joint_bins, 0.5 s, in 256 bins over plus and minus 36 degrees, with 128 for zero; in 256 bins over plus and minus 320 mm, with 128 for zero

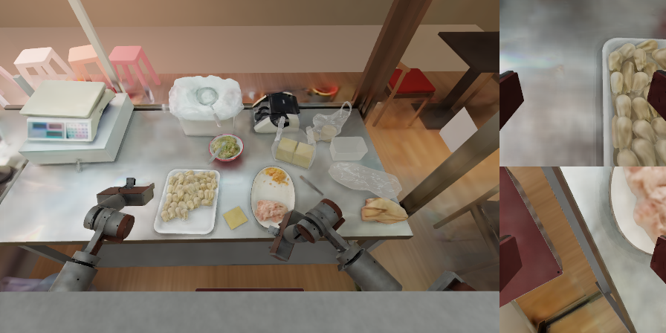R joints 114 -85 -132 -83 15 79 -25, 371 -101 100, 29 16 -94, 88 -42 20, 84. L joints -81 -90 102 -101 17 46 -19, 551 427 162, 74 3 -67, 3 -100 -1, 84. Torso joints 252. Base. Camera 62 1 960, 59 0 -81, 0 -100 0

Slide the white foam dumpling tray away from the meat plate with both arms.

128 128 128 128 128 128 129 255 128 128 128 128 128 128 128 255 128 129 132 134
